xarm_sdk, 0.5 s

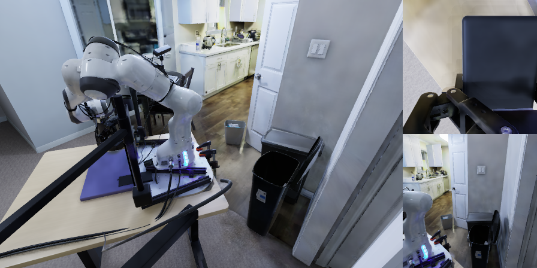R -384 275 21, 9 -6 -99, -55 -84 0, 76. Camera -142 -825 709, 25 81 -53, 96 -29 0
arm.set_servo_cartesian([-383.8, 275.4, 20.6, 180.0, -6.1, -33.1])
arm.set_gripper_position(741)

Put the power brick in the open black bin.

arm.set_servo_cartesian([-384.0, 275.3, 90.8, 179.8, -6.1, -33.1])
arm.set_gripper_position(347)
